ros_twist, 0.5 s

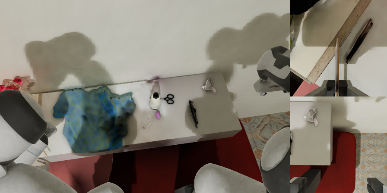R 331 -489 254, -1 0 -100, 0 -100 0, 78. L 307 463 43, -1 -1 -100, 57 -82 0, 4. Camera 27 43 947, 45 -6 -89, -14 -99 0

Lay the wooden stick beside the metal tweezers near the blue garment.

right_twist: {linear: {x: 0.000, y: 0.000, z: 0.000}, angular: {x: 0.00, y: 0.00, z: 0.00}}
right_gripper: {position: 0.078}
left_twist: {linear: {x: 0.000, y: 0.002, z: -0.029}, angular: {x: 0.00, y: 0.00, z: 0.00}}
left_gripper: {position: 0.003}
